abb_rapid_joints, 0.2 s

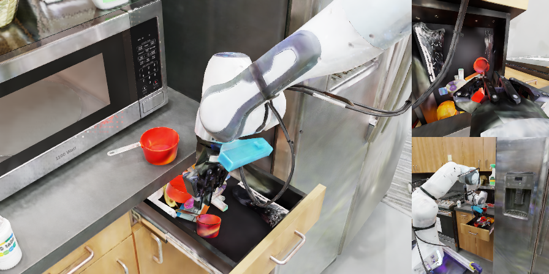R joints -11 50 21 -97 1 141 -2, 641 144 -38, -8 28 -96, -6 96 29, 26. Camera 101 603 720, 59 -51 -63, -66 -75 0
MoveAbsJ [-11.1,49.8,21.3,-96.9,0.8,141.3,-1.8], vmax, fine, tool0;
g_MoveTo 26.2;

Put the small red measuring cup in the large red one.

MoveAbsJ [-10.2,52.0,20.9,-97.2,0.4,144.0,-1.6], vmax, fine, tool0;
g_MoveTo 25.9;
